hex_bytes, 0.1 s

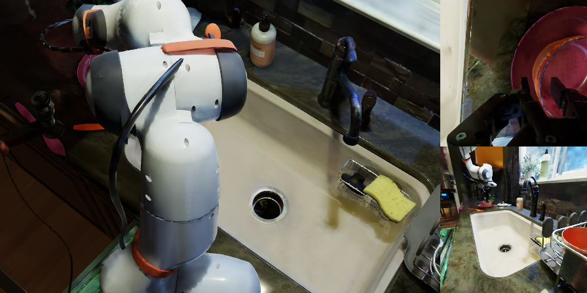R -233 1023 828, -18 98 8, -87 -20 45, 32. Camera 1098, 0 87 50, 100 0 0

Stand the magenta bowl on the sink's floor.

7FD8017FC8077F6802A3F
